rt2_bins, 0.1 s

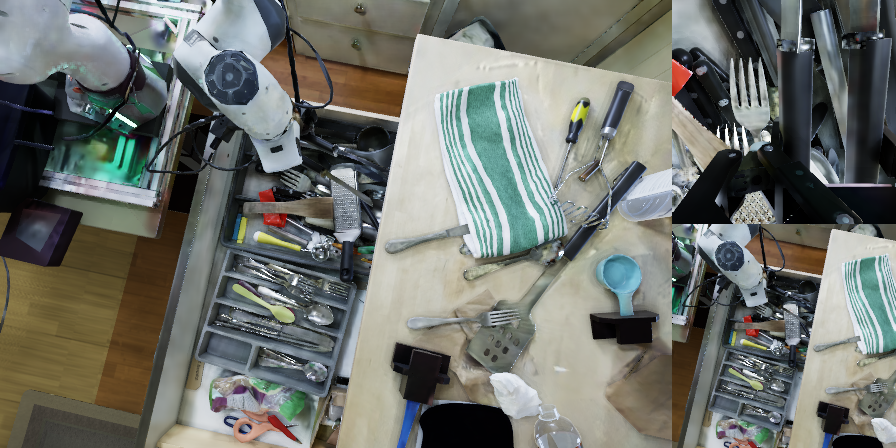R 401 -71 -62, 16 7 -98, 37 92 12, 65. Camera 517 -305 750, -2 11 -99, 98 18 0

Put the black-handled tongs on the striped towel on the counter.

0 128 130 144 128 128 128 180
